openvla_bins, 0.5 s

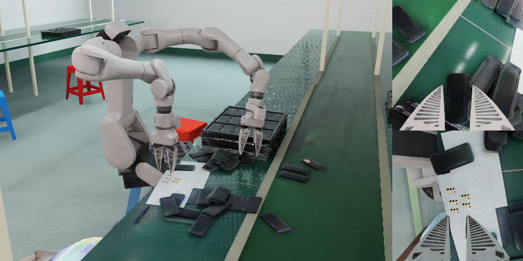R -118 152 1720, 0 94 34, 91 14 -40, 37. L 232 96 1935, -14 99 2, -97 -13 -22, 60. Camera 799, 0 -94 -34

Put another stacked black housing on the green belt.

128 128 128 128 128 128 80 128 139 130 126 132 129 129
